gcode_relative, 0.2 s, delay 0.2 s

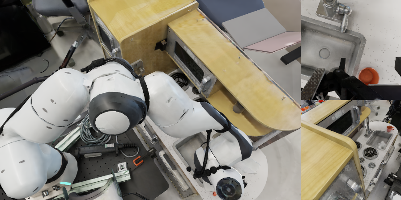R 588 -345 162, 43 10 -90, 35 -94 6, 79. Camera 231 -318 1149, 23 38 -90, 86 -51 0

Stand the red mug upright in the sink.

G91 G1 X-6.8 Y-7.2 Z-7.7 A-1.2 B3.7 C0.5 S79.1
